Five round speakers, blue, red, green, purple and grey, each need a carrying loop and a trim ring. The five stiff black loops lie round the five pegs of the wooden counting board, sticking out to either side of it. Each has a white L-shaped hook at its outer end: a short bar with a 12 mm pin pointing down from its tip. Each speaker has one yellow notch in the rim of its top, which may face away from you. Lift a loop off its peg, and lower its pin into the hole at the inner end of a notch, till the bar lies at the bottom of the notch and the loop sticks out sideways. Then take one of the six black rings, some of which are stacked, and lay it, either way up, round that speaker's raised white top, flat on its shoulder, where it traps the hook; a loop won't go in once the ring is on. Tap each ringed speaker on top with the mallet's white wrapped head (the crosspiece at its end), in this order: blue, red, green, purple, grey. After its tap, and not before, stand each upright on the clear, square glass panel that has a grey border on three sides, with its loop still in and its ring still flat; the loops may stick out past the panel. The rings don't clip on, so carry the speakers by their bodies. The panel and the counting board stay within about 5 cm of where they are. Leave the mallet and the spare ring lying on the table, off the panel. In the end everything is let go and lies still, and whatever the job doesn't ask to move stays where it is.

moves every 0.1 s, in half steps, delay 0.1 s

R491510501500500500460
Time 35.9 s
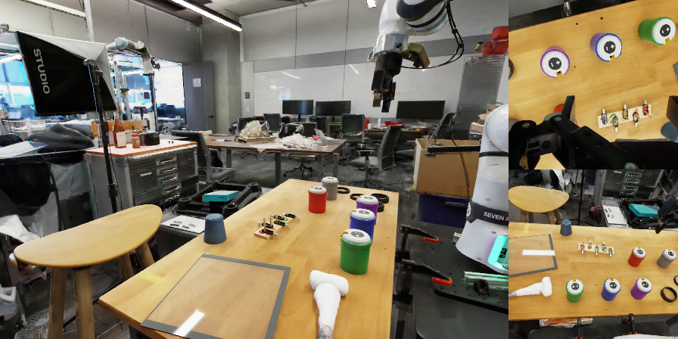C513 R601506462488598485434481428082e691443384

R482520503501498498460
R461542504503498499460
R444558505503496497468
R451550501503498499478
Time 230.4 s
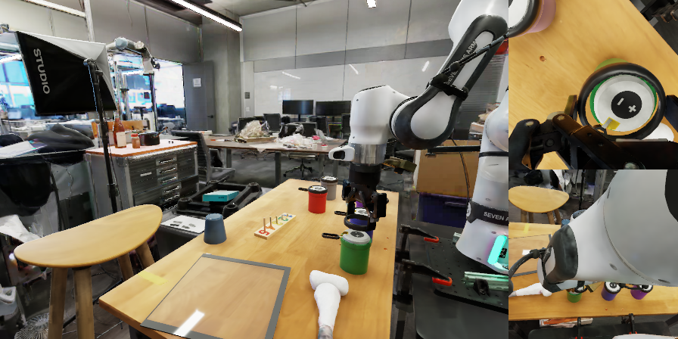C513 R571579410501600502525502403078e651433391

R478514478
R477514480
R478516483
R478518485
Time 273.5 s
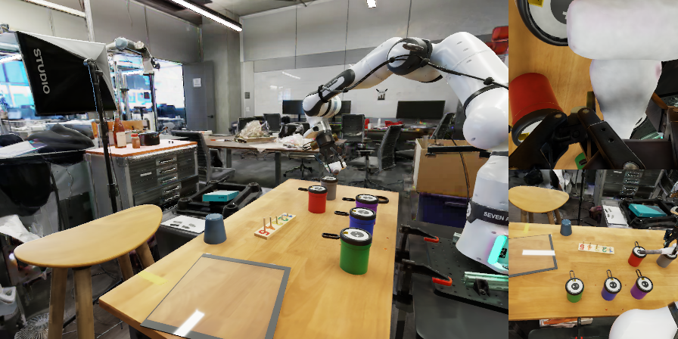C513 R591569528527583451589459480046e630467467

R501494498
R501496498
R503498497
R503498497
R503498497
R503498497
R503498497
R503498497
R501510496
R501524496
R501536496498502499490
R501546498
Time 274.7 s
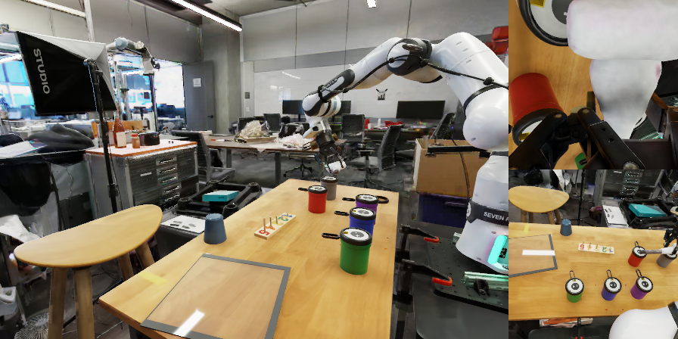C513 R591570528527582450589459481046e629468468

R499552502
R496554505
R494546506
R494538506
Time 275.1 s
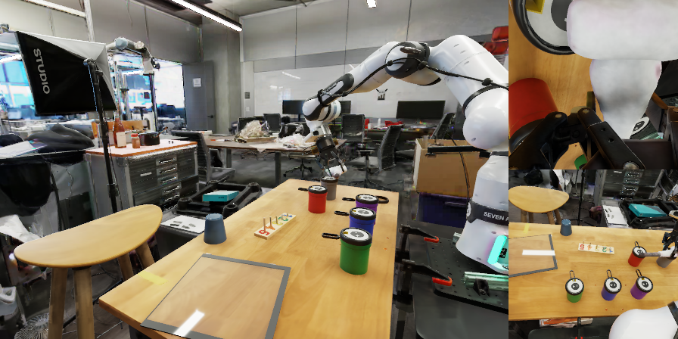C513 R592574527527582449589458481046e629469469

R492518506
R491508508
R491490508
R492472506
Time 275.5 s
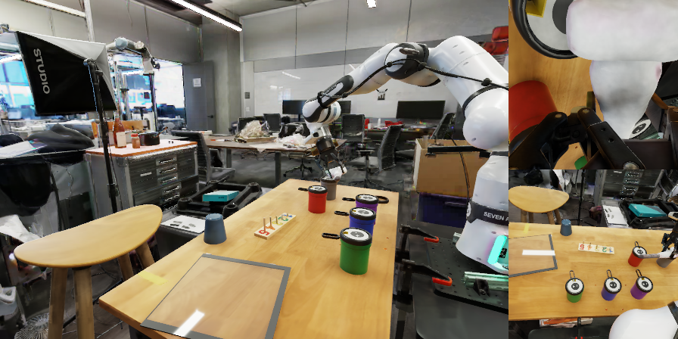C513 R592575527528581449589458481047e629469469

R492456506
R492444504
R493456502
R492474499
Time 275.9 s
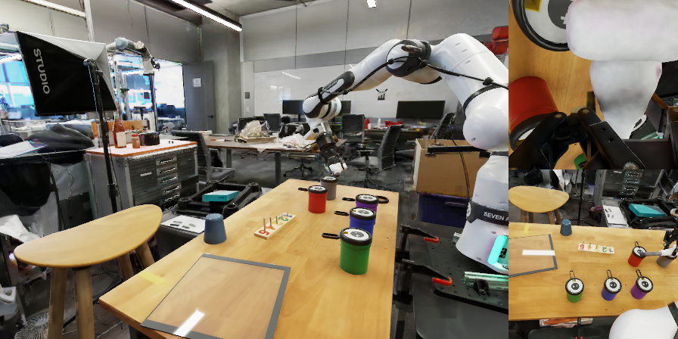C513 R592568528528582450589458480047e629467468

R492490498
R490500497
R490502497
R490502497
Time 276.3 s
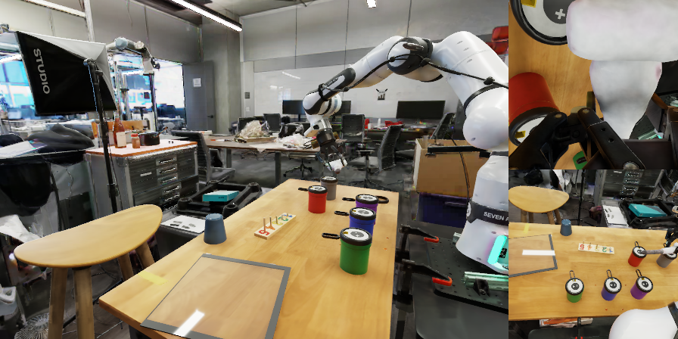C513 R592567528528583451589459480046e630466467

R490502497
R492504498
R494504498
R496504501
R496504501
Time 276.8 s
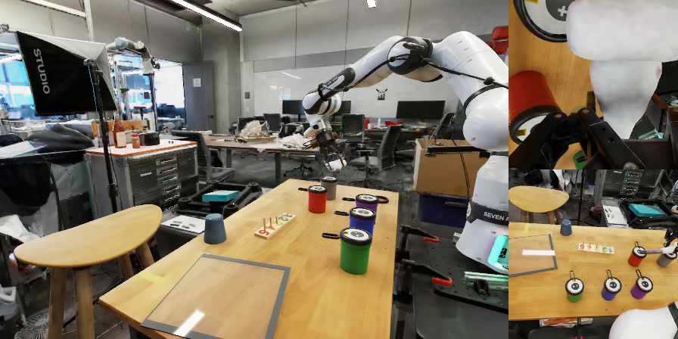C513 R591567528527582450589459481046e630466467

R496502501
hold
hold
hold
hold
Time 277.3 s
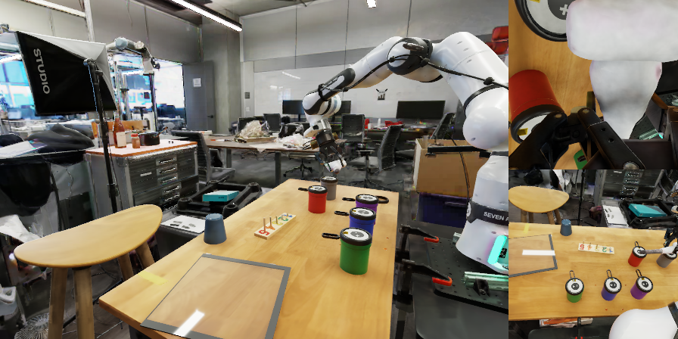C513 R591567528527583450589459480046e630467467

hold
hold
hold
hold
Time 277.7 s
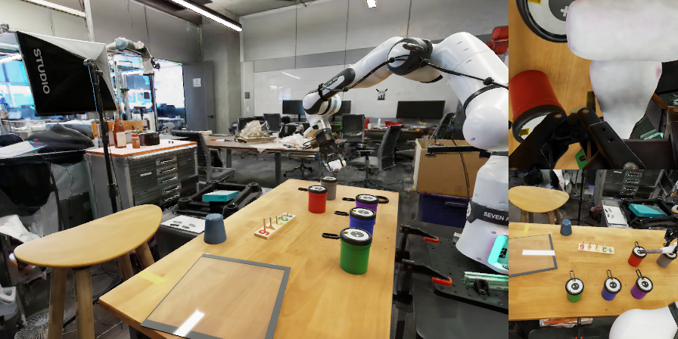C513 R591567528526582450589459480046e630467467

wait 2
R493502489
R486502479
R470504455501500503490
R458506432503500505490
R471506440
R471504432508498502490
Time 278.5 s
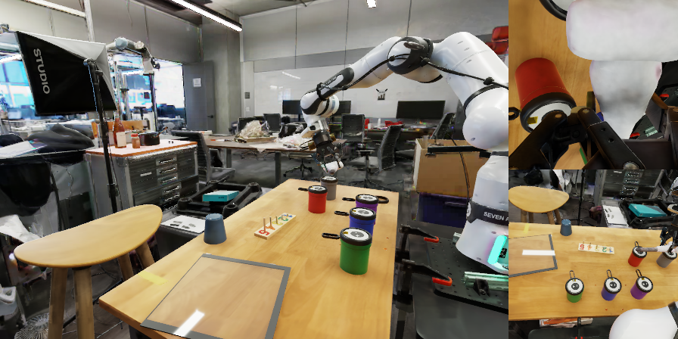C513 R584568521524582448590461480046e629465466

R471500426510500503490
R466500416511500504490
R478498430510500503490
R479500426510498503490
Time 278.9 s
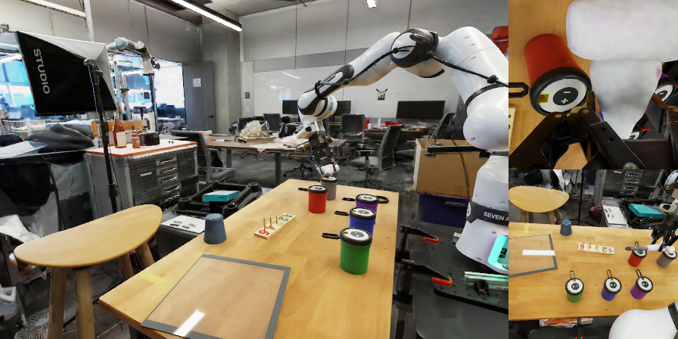C513 R577569512522583449590463479046e629461462

R479502422511500504490
R473504412511500506490
R484502426511500504490
R485500422511500504490
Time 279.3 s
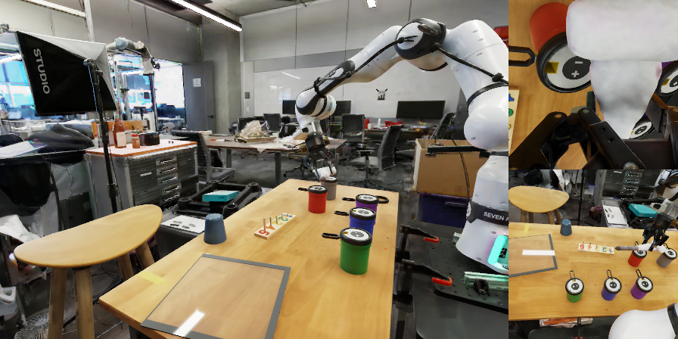C513 R571570503521584450591465478046e628457458

R484500419511500504490
R478502411511500506490
R488502427511500504490
R488502425511500504490
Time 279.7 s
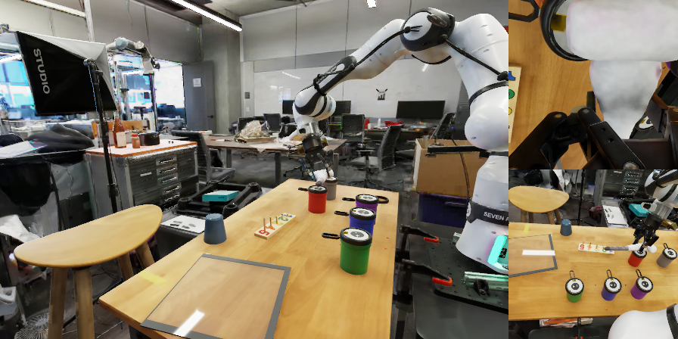C513 R565570492519585452592467478046e628453453

R487502420513500504490
R482504412513502506490
R491502428511500504490
R493502424511500504490
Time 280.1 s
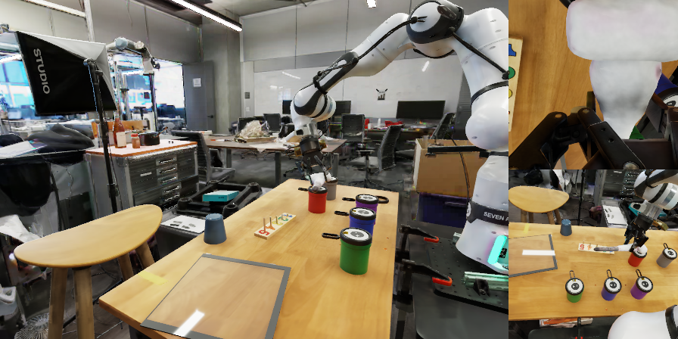C513 R560571481517587453592469477046e628449448

R491502422513500506490
R487504414513502506490
R495502429513500504490
R498502428513500504490
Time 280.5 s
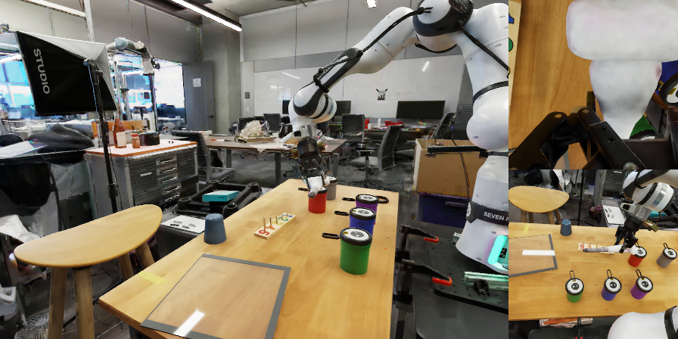C513 R555572468515588454593472476046e627446443

R494502425513502506490
R493502416513502506490
R498502432513502506490
R501502429515500507490
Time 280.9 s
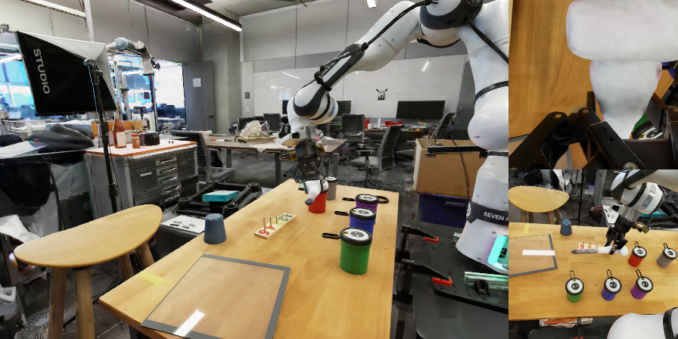C513 R551572456513589455593474475046e627444438

R500502427515500507490
R499504418515502507490
R502502434513502504490
R505502432515500505490
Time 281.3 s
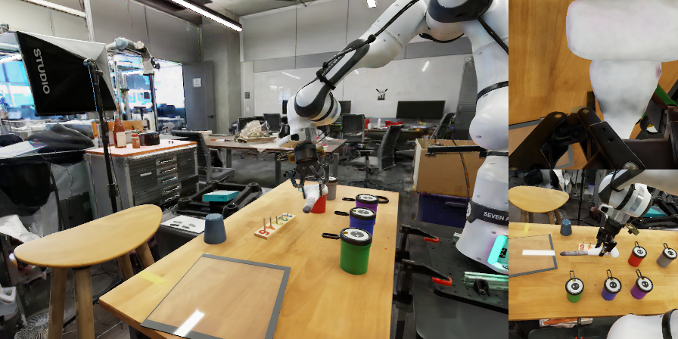C513 R548573446511589457594476475046e627442433

R503502432515500507490
R499504422514502509490
R505504439515502507490
R507504437515502507490
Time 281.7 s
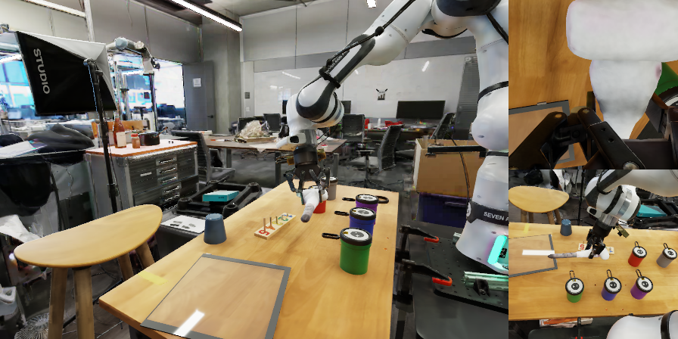C513 R544574434509590458594479474046e627440428

R508504435515502507490
R505504426515502507490
R508502442515500507490
R509502440517500507490
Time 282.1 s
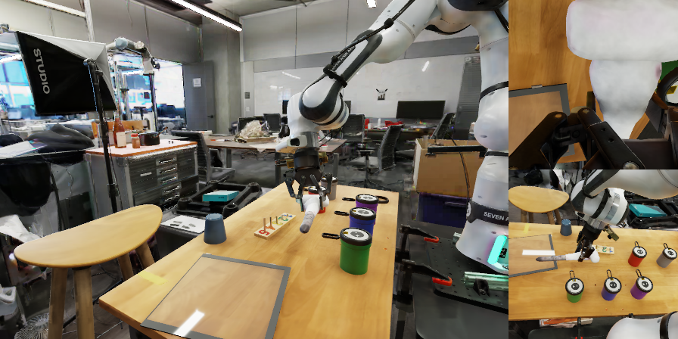C513 R542574420507591459595481474046e627439423

R507504437517502507490
R506504428516502509490
R511504447515502507490
R511504445516502509490
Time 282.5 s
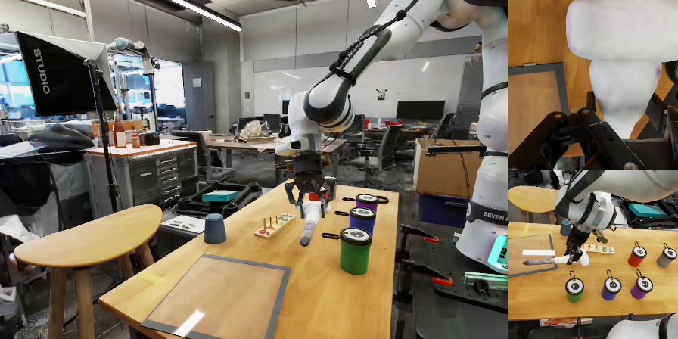C513 R540575409505592461595483473046e626438420

R510504442516502509490
R508506433516502509490
R512504449517500507490
R511504447516500509490
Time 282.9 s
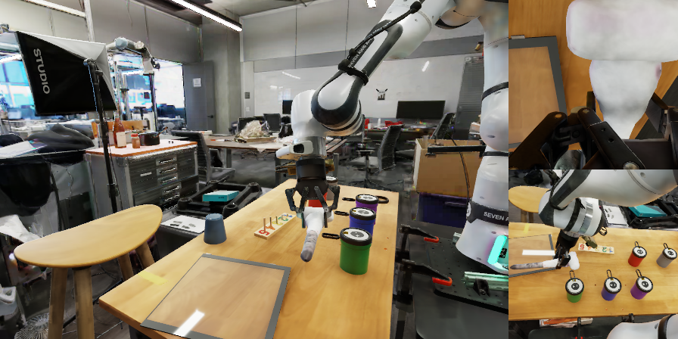C513 R539576397503593462595486473046e626437416

R509506444516502509490
R508506435515502511490
R511506451514502509490
R511518451513502511490
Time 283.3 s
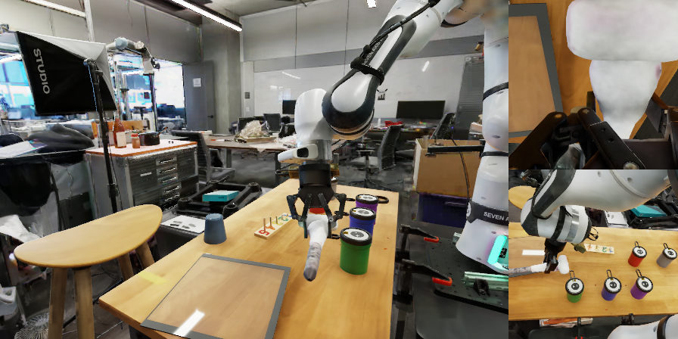C513 R538576384501593465595489472046e625437413

R509532452515502511490
R507544445515502511490
R509542459512500508490e478508483
R507552458512498510490e463516490
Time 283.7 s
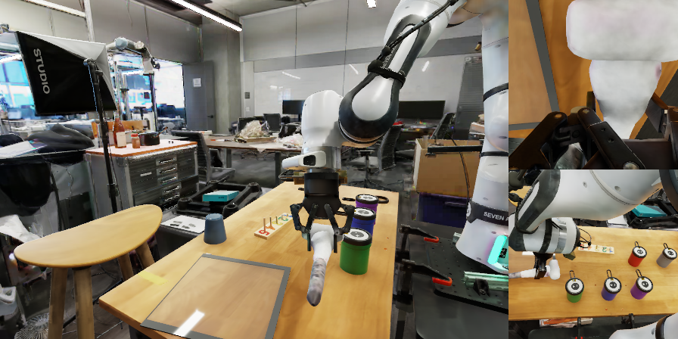C513 R539580375498594467595492471046e622439412

R503562463512500510490
R502564467512500510490
R503576476512498510490
R504578489510498509490
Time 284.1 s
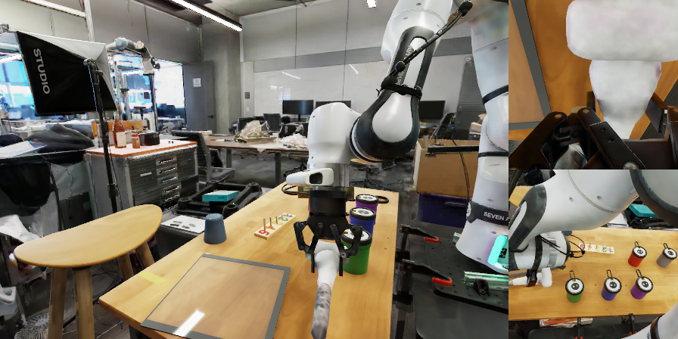C513 R539589366496595470595495470046e614443412

R503568499510498509490
R503560505508498509490
R499548510508498509490
R497538510506496508490
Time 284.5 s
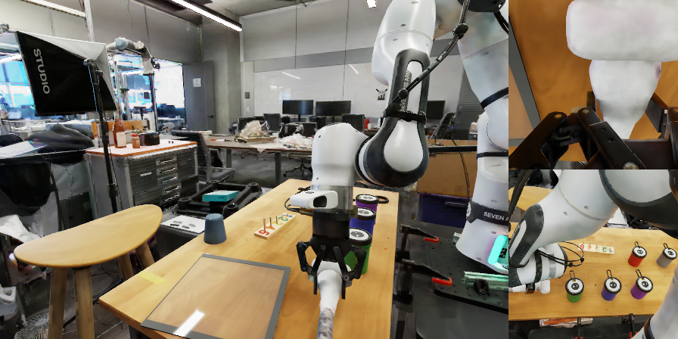C513 R540598365495595470595495469046e607448413

R494524511506496508490
R493518510506496508490
R493516510508496509490
R494512511508496509490
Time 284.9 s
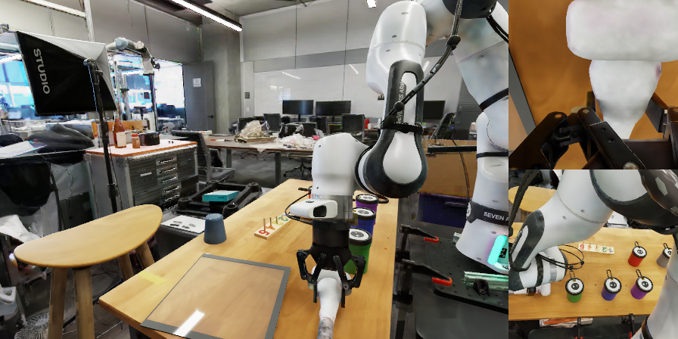C513 R539601365495595470595495469046e604450413

R497514510506496508490
R498514508506496508490
R497516510506496508490
R496518511506496506490
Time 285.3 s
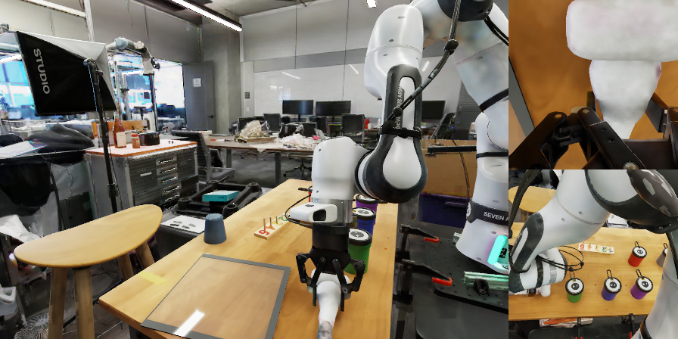C513 R539604365495595470595496469046e602452413

R496514511506496506490
R497508510506496508490
R497502510508494509490
R497502510508494509490
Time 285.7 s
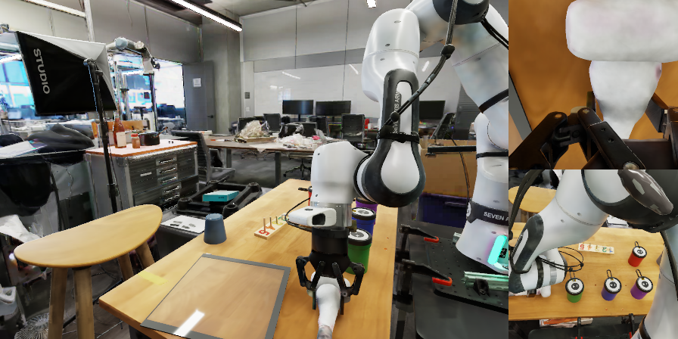C513 R539605365495595470595495469047e601453413

R497502510508494509490
R496500511506496508490
R501500509505496506490
R504498508
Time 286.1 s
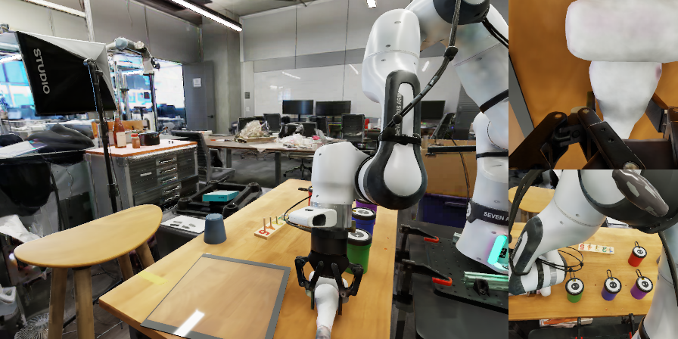C513 R538605366493596472595498470047e601453412

R508498507
R509498505
R507498504
R505496504
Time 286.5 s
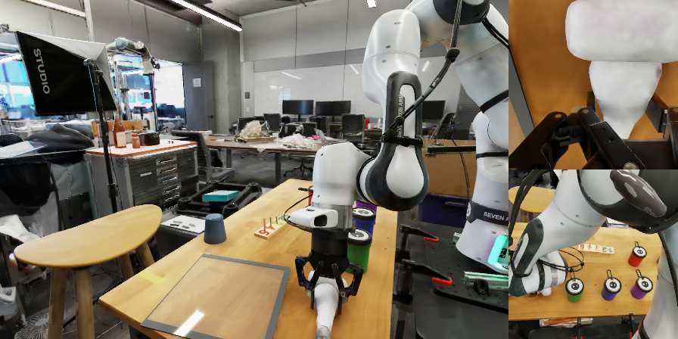C513 R538606366492596472596500471047e601453412

R505496504
R505496504
R505496504
R503496503
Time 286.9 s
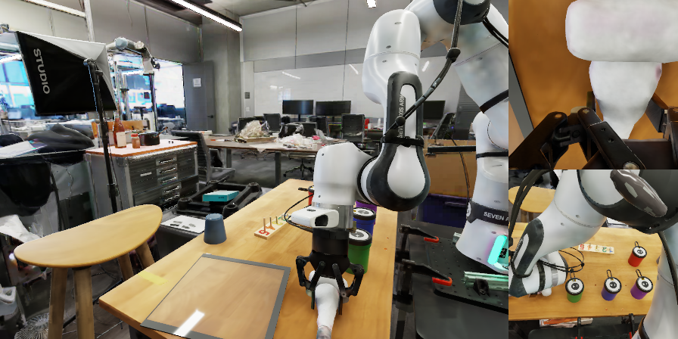C513 R539606366492596473596499471047e601452412

R499496502
R497496501
hold
hold
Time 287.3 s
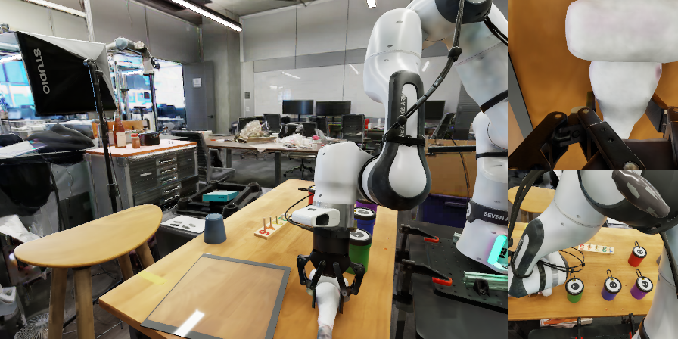C513 R539605367492596473596500471047e601452412

hold
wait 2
R501500498500500500536
R501500498500500500536
R501500498500500500536
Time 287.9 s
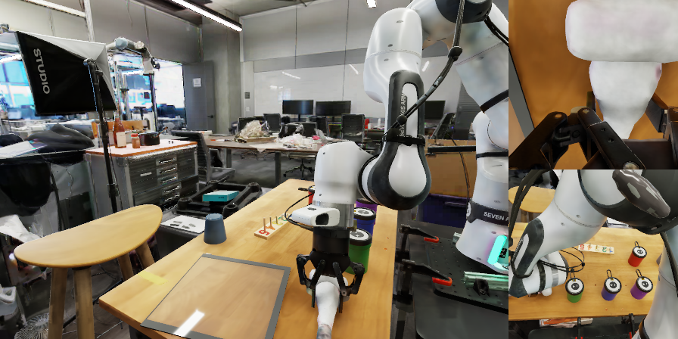C513 R539605367492596473596500471054e601452412

R503502499500500500528
R503504497501500498518
R505506497501500498509
R505504497
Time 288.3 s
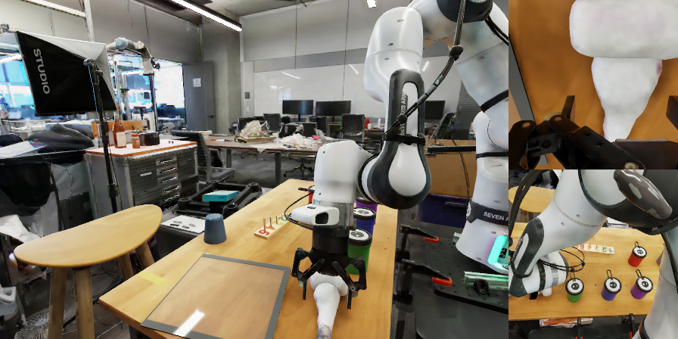C513 R539605366492596473596500471082e602452412

R503504499
R502504501
hold
hold
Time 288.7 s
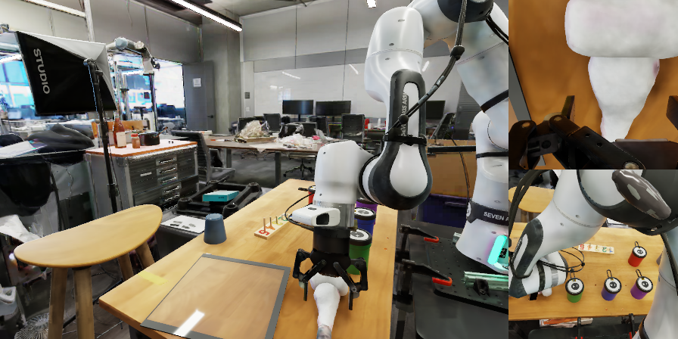C513 R539605366492596473596500471082e602452411

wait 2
R498494499
R498486499
R498474499
R498462499
R503442503503498499500
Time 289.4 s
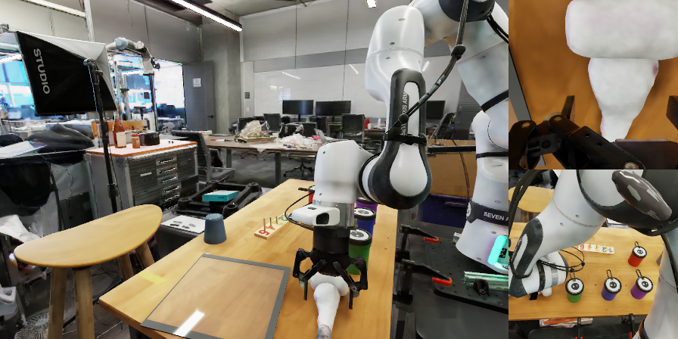C513 R539604367493596474596500471082e603450411

R510428507505496497500
R526426519518488495500
R537432530529480494500
R549444538539474496500
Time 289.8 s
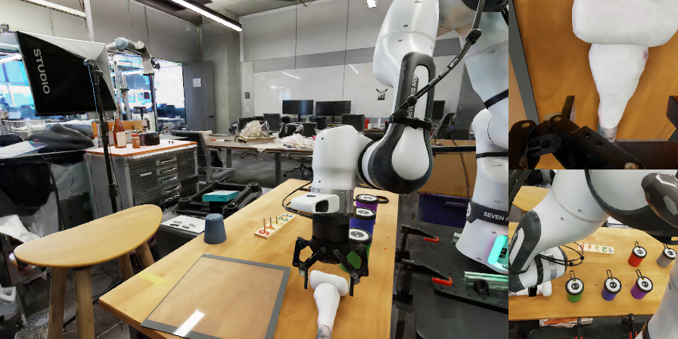C513 R541596368497598480597498476082e611445407

R553454544544470495500
R556460547545470497500
R555466551545470497500
R553468550544470499500
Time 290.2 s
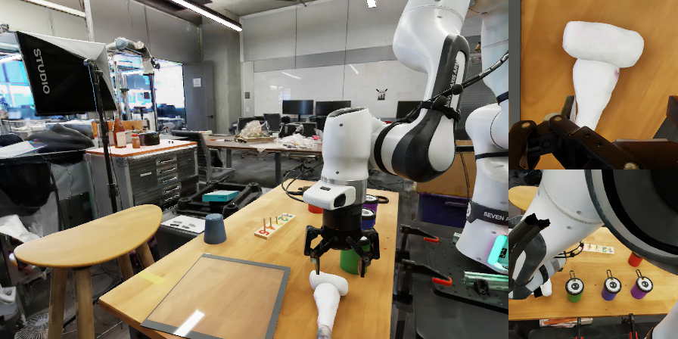C513 R549589375502600505600499493082e621439401

R553470550544468501500
R552470548543468503500
R552470548542468505500
R551470545542468507500
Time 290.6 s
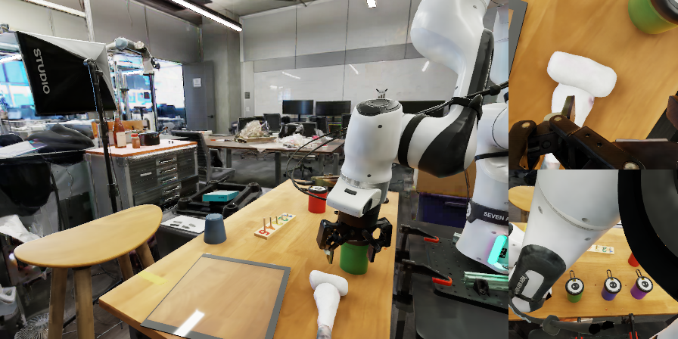C513 R556586382499597525600499507082e628436399

R551470545541466509500
R551472543543466509500
R552474542543466511500
R538480527529474509500
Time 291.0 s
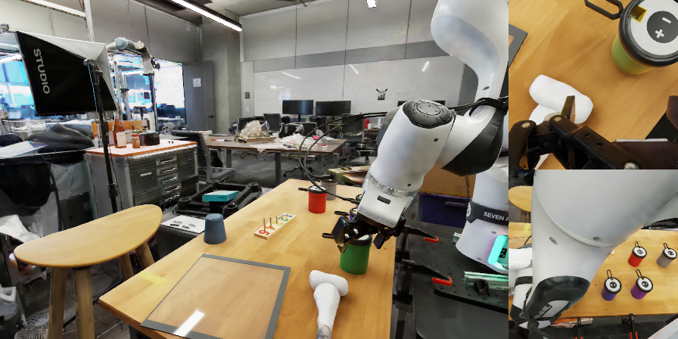C513 R564582390489587548597499524082e635434397

R535484522524476510500
R531486522522478509500
R531490522522478509500
R525492512517482505500
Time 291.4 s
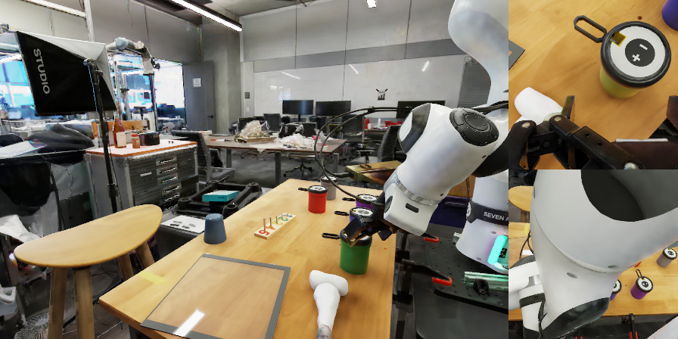C513 R567580394482581556595500531082e639433396

R523494507515482505500
R519496506513484506500
R517498505513484506500
R519498506511484506500
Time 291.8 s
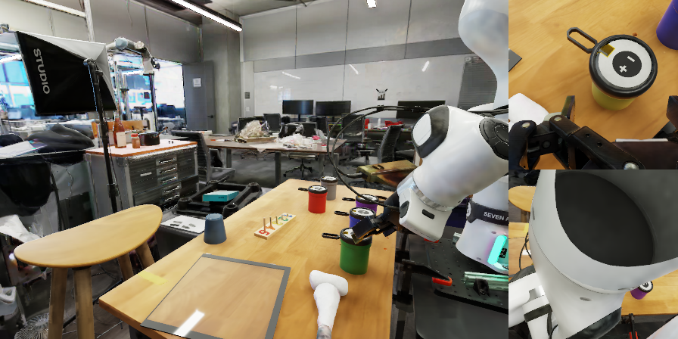C513 R571579397475575561593500537082e642433396

R518498504511486504500
R518498504511486504500
R515498500508488502500
R510500495504490501500
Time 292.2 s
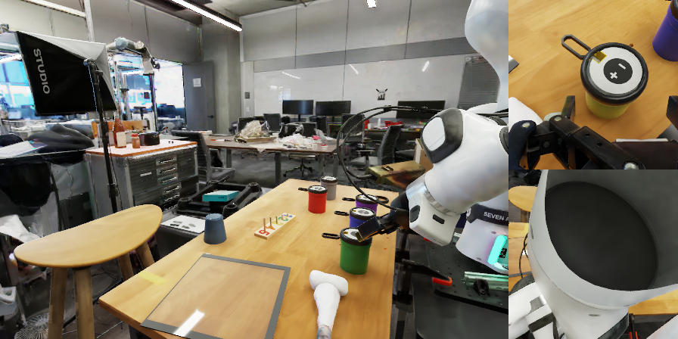C513 R573579398472571564591500541082e643433395

R506502494502490501500
R502502492500492500500
R503502490500492500500
R503502490500494500500
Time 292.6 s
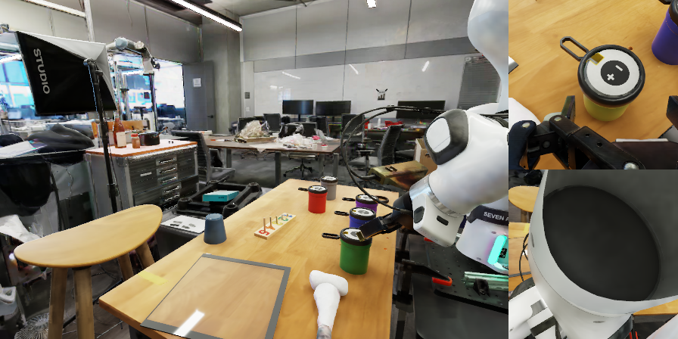C513 R573579398470571564591500542082e643433395

R503502490
R502502494
hold
hold
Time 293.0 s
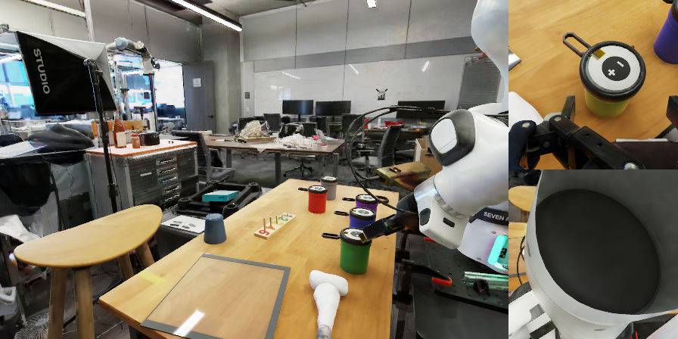C513 R573579397469570564590500544082e644433395

hold
hold
hold
hold
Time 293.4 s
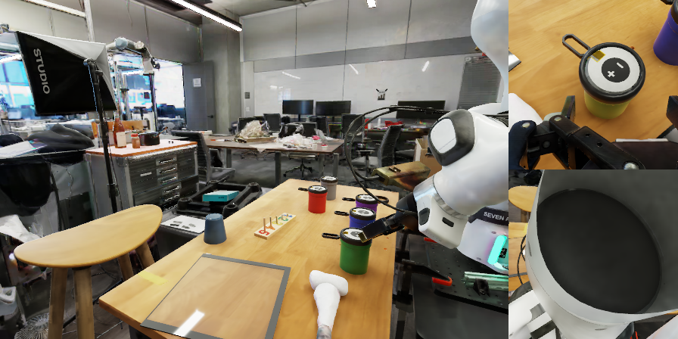C513 R573579398469570564590500544082e644433395

R501504498
R501504498
hold
hold
hold
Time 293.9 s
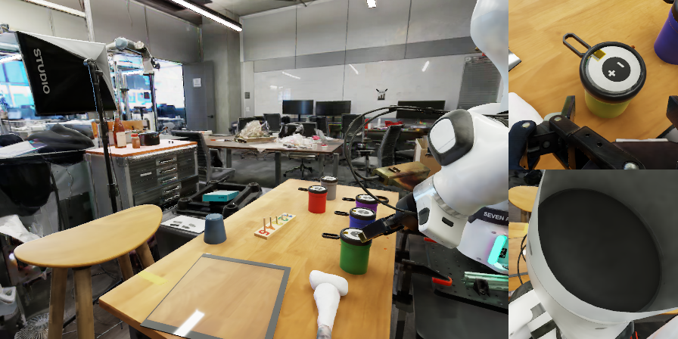C513 R573579397469571564590500544082e644433395

R499512502
R499524504
R498538506
R498552506
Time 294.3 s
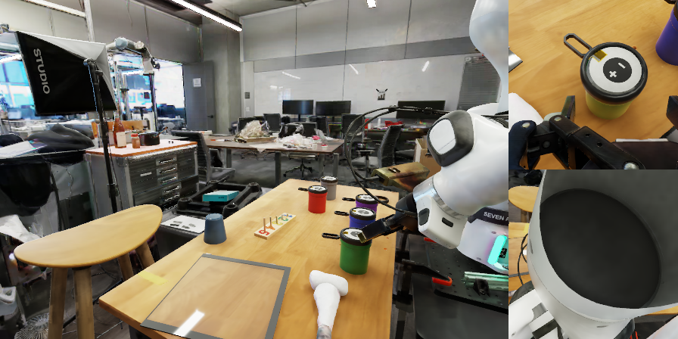C513 R573580398468570564589501545082e642433395

R496558507
R491562508
R483558514
R479556521
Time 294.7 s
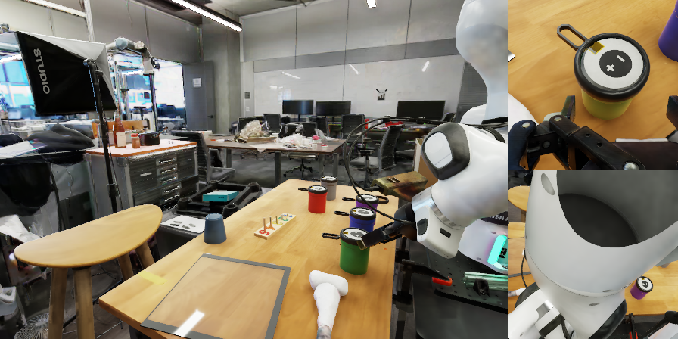C513 R573587400467570563589501546082e634435395

R476550524
R475544526
R479534519
R481528515
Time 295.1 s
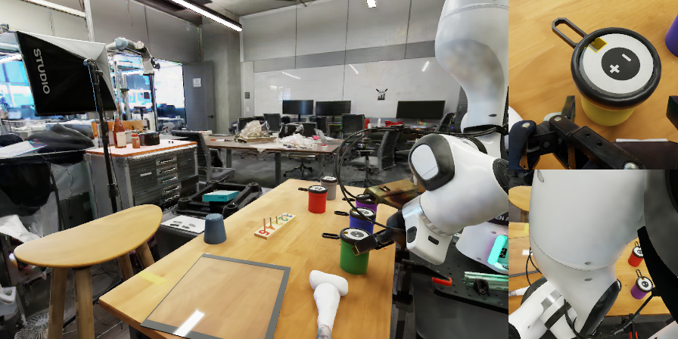C513 R571592404468571563589500545082e626437396

R484522512
R483518514
R483516515
R482516517
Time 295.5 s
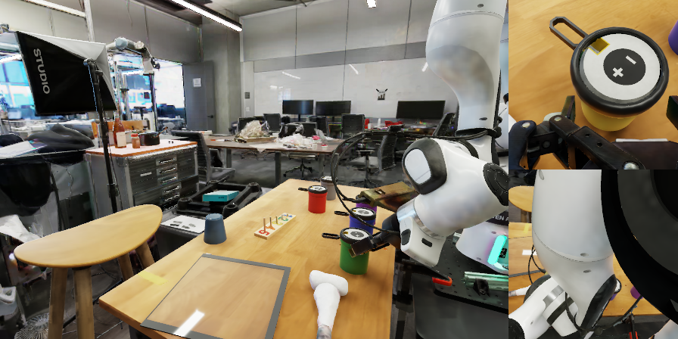C513 R570593405468571563589500545082e623438397

R482516517
R482516517
R484516518
R485516514
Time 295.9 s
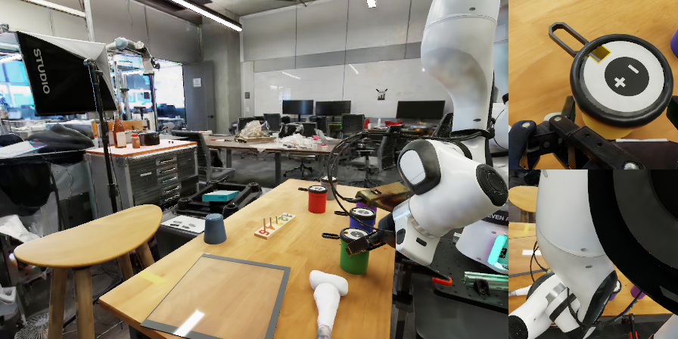C513 R569594408468571563589500545082e622439398

R489514509
R490512505
R491512503
R491512503
